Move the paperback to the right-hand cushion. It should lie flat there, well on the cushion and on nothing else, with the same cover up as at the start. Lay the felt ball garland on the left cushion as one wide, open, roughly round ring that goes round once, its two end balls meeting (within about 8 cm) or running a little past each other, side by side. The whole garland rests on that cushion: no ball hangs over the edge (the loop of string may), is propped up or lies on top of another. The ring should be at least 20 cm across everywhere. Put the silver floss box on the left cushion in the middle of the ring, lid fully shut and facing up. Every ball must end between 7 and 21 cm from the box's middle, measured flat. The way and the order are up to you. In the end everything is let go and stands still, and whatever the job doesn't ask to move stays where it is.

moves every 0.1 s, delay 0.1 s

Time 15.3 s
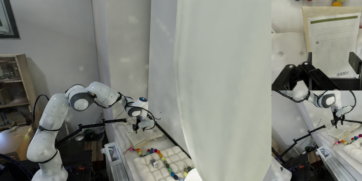C520 R512683479494599515407500462067e420569416

R502497462
R504497460499500501500
R504497459499500501500
R506497454498500501500
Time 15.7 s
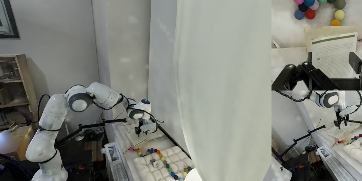C520 R517684468495599515407501464067e421568413

R503496463
R503496462499500502500
R505496461498500502500
R508496456
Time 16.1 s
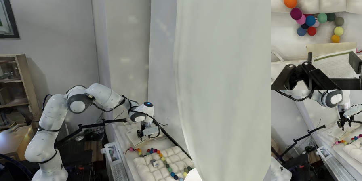C520 R522684457496599514406501467067e422568410

R506496464499500502500
R508497463
R510499463499499502500
R513501459499499502500
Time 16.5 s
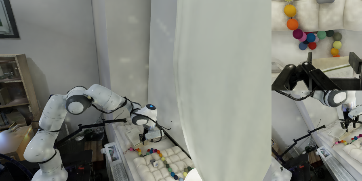C520 R526684446497599513405501469067e423569407

R510502468
R511507469
R510510473499498502500
R510511475
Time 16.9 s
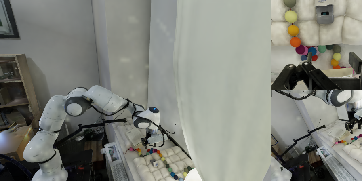C520 R530684435498599512405501470067e425569404

R510510477
R509508480
R506506486
R504505489
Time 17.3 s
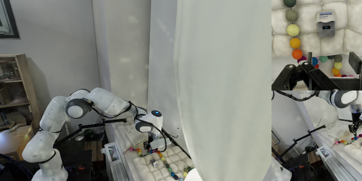C520 R534687429498599512404501470067e427572403

R503504491
R502504490
R502504490
R502505489
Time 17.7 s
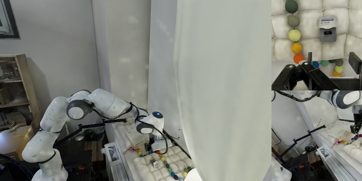C520 R535688427498599512405502470067e428573402

R502505489
R501504492500498502500
R500502494500498502500
R499501497500498502500
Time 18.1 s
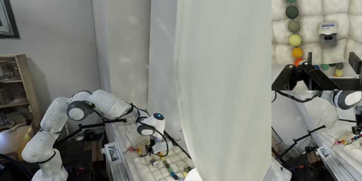C520 R536689424498599511404502470067e429574401

R499500498500498502500
R499501498500498502500
R498501498500498502500
R498501498
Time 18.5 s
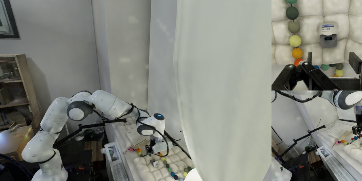C520 R536689424498599511405501470067e429574401

hold
hold
hold
hold
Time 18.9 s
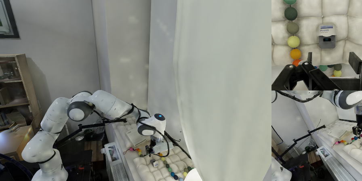C520 R536689423496599511405500469067e430574401

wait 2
R500509500501499500500
R500518500501497500500
R500527500501496500500
R502530500501497500500
R504526500
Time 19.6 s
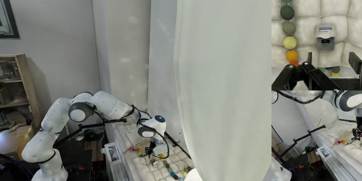C520 R535694423494599511406498466067e431576401

R506522500
R507517501501500497500
R507514501501500497500
R506511502501500497500
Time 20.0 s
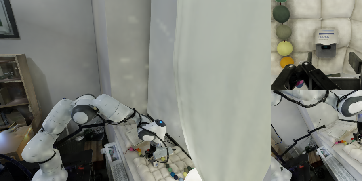C520 R534701423493599511407497464067e434579402

R506511502501500497500
R506510503501500497500
R506511503501500497500
R506511503501500497500
